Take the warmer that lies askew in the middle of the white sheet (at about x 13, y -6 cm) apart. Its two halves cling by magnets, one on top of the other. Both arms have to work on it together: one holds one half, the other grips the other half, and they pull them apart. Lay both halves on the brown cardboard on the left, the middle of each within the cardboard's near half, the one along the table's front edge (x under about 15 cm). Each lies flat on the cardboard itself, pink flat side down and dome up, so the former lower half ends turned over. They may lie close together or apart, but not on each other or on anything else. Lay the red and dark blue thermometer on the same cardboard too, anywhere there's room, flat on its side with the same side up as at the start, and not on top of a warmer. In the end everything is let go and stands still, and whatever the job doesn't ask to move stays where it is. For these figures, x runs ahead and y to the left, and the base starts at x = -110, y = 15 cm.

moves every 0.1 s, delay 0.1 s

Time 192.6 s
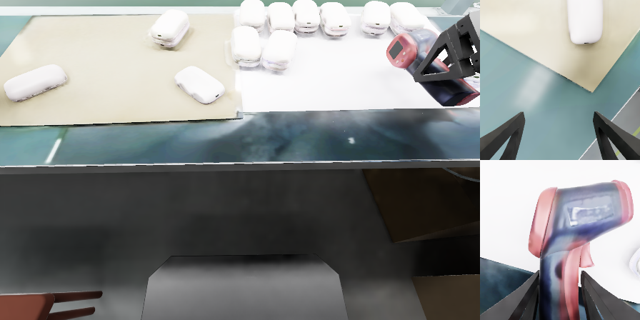C561 R577557323486592537594501533043e641503257 L376546316520597514558500419072e371497237

R457481504503493501490
R457488501502494500490
R457489502502493500490e481500534
R456491501502492501490e480502534
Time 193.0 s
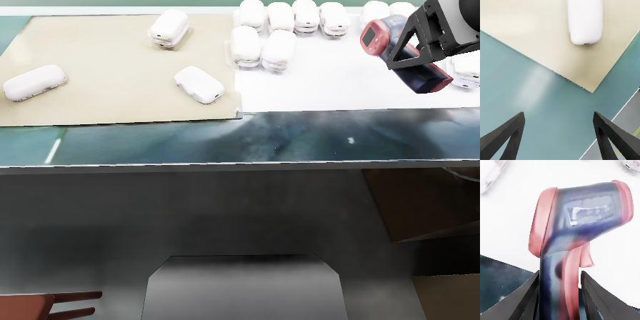C561 R563552324484591537593501538043e635500268 L376546315520597514558500419072e371497237

R458496502502493501490
R459499499500493500490
R458496500501493500490
R458497499500494501490
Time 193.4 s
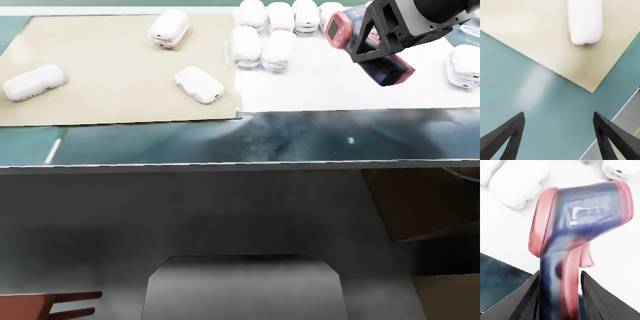C561 R548551326482591538590500544043e626500280 L376546315520597514558500419072e371497237

R459497500500494501490
R460497501500494501490
R461496503500496500490
R461497503500496500490e468504527
